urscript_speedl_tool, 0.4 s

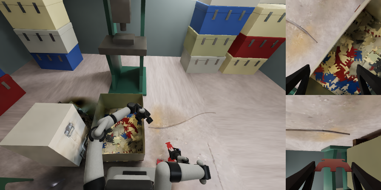R 322 1185 392, -25 60 76, -95 -1 -30, 53. L 36 856 522, 17 98 -5, -77 10 -64, 69. Camera 1349, 2 72 69, 100 -3 0

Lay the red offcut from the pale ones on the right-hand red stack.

speedl(in_tool([0.239, -0.011, -0.114, -0.01, 0.14, -0.07]), a=5) # right
rq_move(134) # right
speedl(in_tool([0.000, 0.000, 0.000, 0.00, 0.00, 0.00]), a=5) # left
rq_move(56) # left
